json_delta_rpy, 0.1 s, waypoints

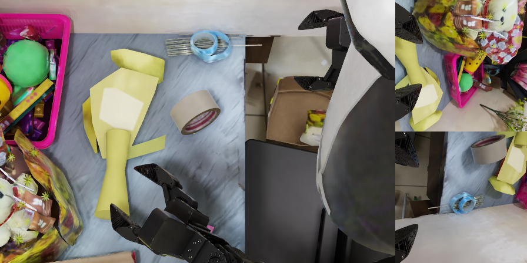R 124 -276 108, 66 -21 -73, 12 -92 37, 92. L 370 73 153, 80 -42 -43, -35 -90 25, 67. Camera 203 253 967, 8 -35 -93, -98 -22 0

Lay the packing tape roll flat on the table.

{"right": {"position": {"x": -52.1, "y": -8.5, "z": -4.4}, "rotation": {"roll": -6.9, "pitch": -1.1, "yaw": 0.1}}, "left": {"position": {"x": -17.3, "y": -44.7, "z": -25.5}, "rotation": {"roll": -0.9, "pitch": -1.7, "yaw": -5.8}, "grip": 0.65}}
